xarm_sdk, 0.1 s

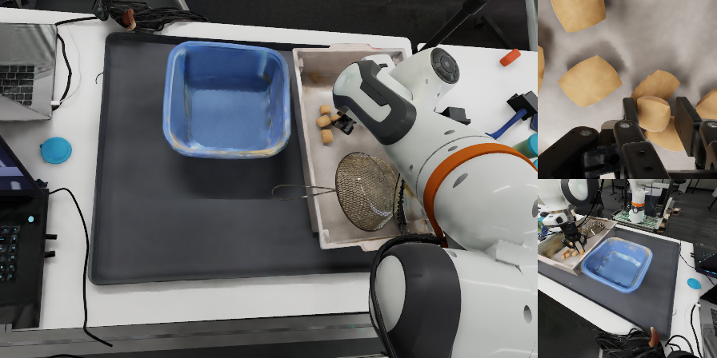R 659 -125 38, 12 17 -98, -85 52 -1, 30. Camera 299 200 855, 23 -16 -96, -3 -99 16
arm.set_servo_cartesian([659.0, -125.0, 37.8, -179.5, 11.9, -121.5])
arm.set_gripper_position(292)

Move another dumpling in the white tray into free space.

arm.set_servo_cartesian([658.3, -125.0, 37.5, -180.1, 11.8, -121.6])
arm.set_gripper_position(195)
